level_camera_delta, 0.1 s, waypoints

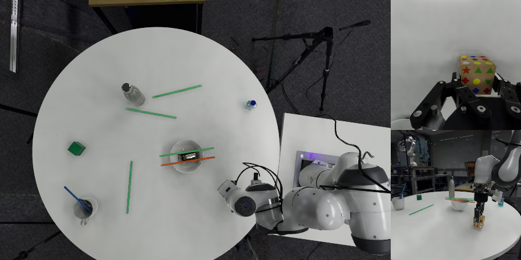R 167 1341 -178, -2 100 0, 0 0 -100, 54. Camera 1389, 0 100 9, 100 0 0

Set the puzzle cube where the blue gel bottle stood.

R505487569500499498459
